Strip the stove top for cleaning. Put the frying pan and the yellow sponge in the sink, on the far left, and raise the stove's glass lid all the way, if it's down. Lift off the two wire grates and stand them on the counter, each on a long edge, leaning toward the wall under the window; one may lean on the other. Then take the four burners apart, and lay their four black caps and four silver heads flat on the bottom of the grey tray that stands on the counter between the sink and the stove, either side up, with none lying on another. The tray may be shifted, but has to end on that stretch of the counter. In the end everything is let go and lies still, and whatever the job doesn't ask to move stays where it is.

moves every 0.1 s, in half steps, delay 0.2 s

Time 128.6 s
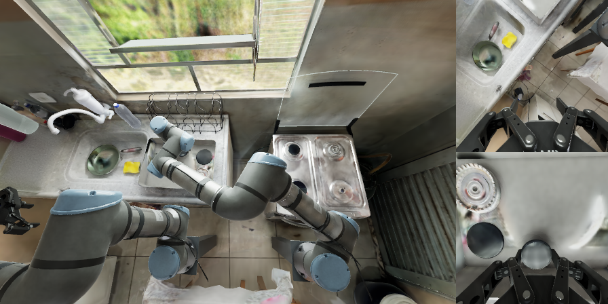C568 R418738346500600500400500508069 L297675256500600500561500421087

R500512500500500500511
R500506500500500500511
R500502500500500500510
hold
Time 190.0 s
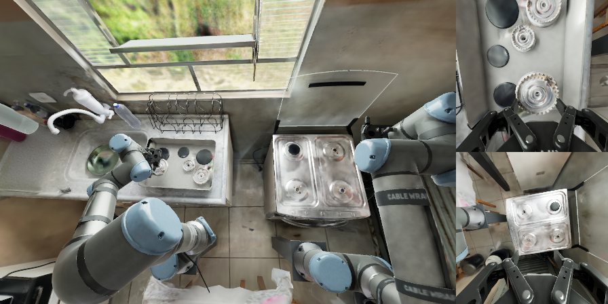C568 R618667304500600500520500598080 L386726319500600500493500400084

L479506487
L490504494
L496504498
L500504498
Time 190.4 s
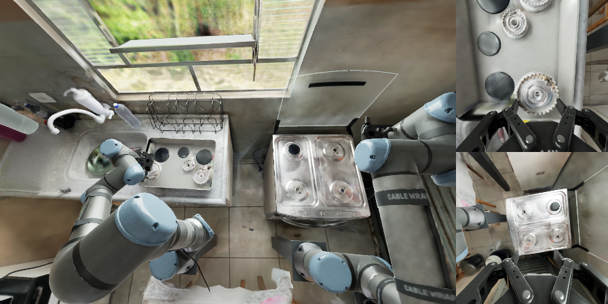C568 R618667304500600500520500598080 L378727315500600500493500400084

hold
hold
hold
hold
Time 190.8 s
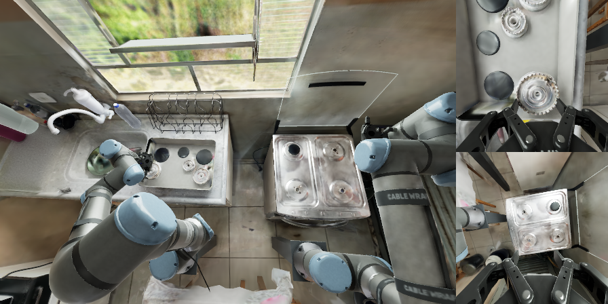C568 R618667304500600500520500598080 L378727315500600500493500400084

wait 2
L500510502
L500522502
L500532502
L500540500
L500544500
L502546500
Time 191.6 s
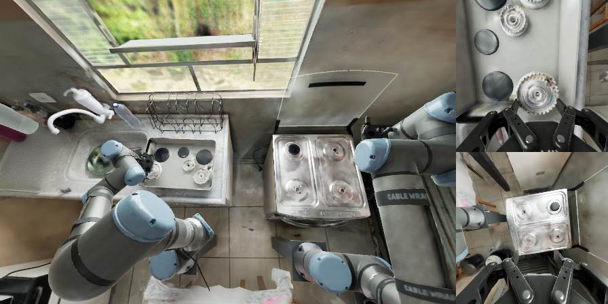C568 R618667304500600500520500598080 L378729315500600500493500400084

L502546500
L502548500
L500544502
L500532502500502500514
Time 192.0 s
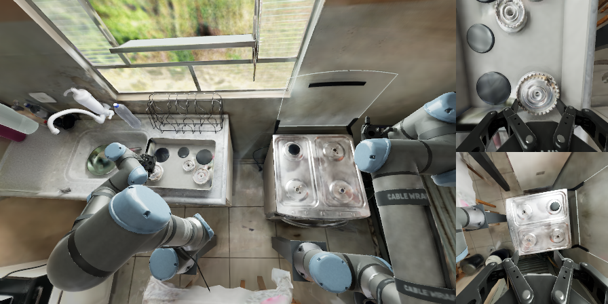C568 R618667304500600500520500598080 L378735315500600500493500400084

L500522502
L500512500
L502506500
hold
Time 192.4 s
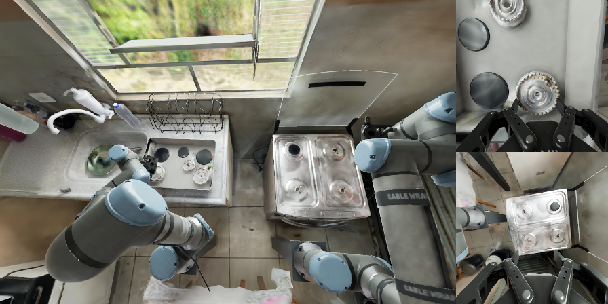C568 R618667304500600500520500598080 L378739315500600500493500400084

hold
hold
hold
hold
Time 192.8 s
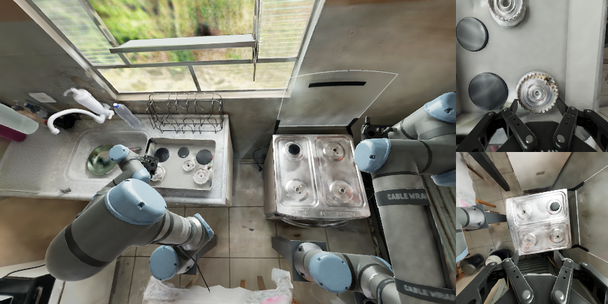C568 R618667304500600500520500598080 L378740315500600500492500400088

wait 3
L498476500
L498452500
L506412500
L514378501
L546368500
L578368499
L608376499
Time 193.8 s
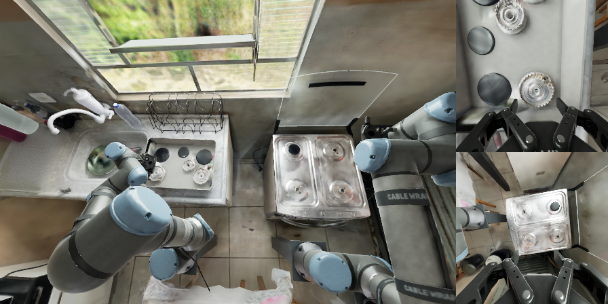C568 R618667304500600500520500598080 L379731315500600500492500400088

L628386498
L640392496
L644396496500498500500
L646398496
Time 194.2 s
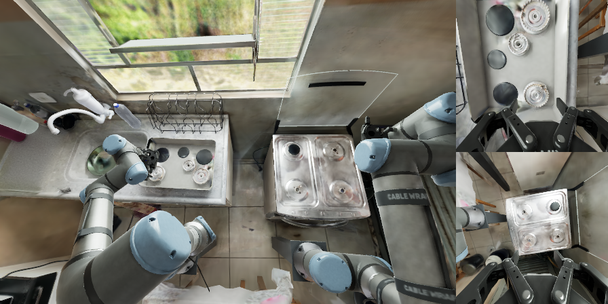C568 R618667304500600500520500598080 L390716315500600500492500400088

L646400496
L630410496
L616420497
L580444498
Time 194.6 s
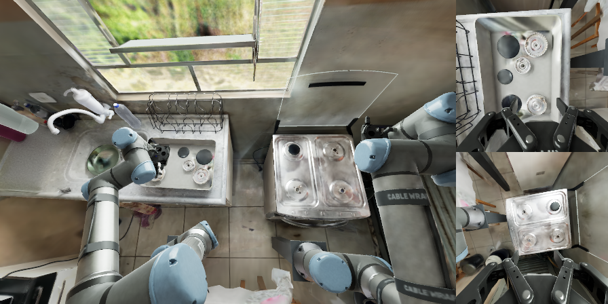C568 R618667304500600500520500598080 L408704315500600500493500400088

L552462498
L528478499
L514488499
L506492500
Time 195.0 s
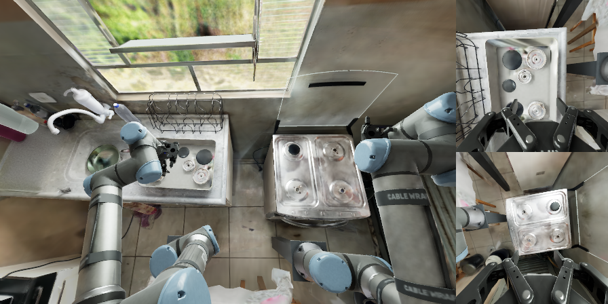C568 R618667304500600500520500598080 L419697315500600500493500400088

L502496500
hold
hold
hold
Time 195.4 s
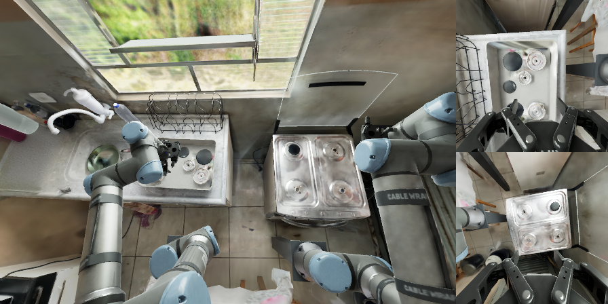C568 R618667304500600500520500598080 L420696315500600500493500400088

L502498508
L515496531
L535492566
L565492609
L603496651500498500500
L650506689
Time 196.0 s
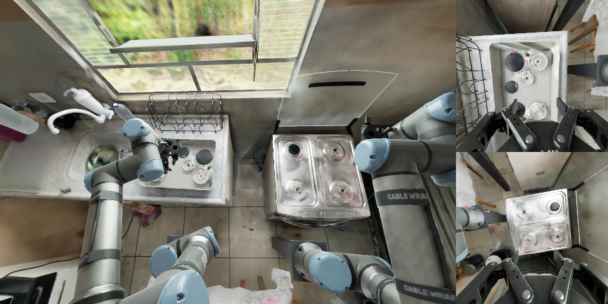C568 R618667304500600500520500598080 L422695318500600500493500400088

L631508656
L675524672
L726544682
L692542645
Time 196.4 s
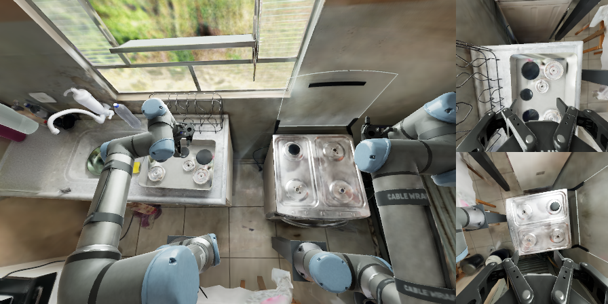C568 R618667304500600500520500598080 L436695337500600500494500400088

L752564651500498500500
L695554607
L759580610
L703566577
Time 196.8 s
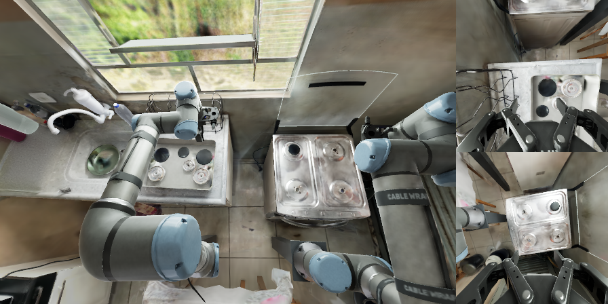C568 R618667304500600500520500598080 L461699357500600500494500400088

L775596574
L716578550
L785610537
L721590522
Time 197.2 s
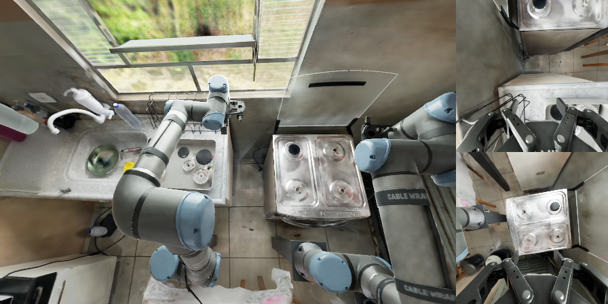C568 R618667304500600500520500598080 L489707368500600500495500400088

L784622501498498500500
L718598494
L772626468
L706600469
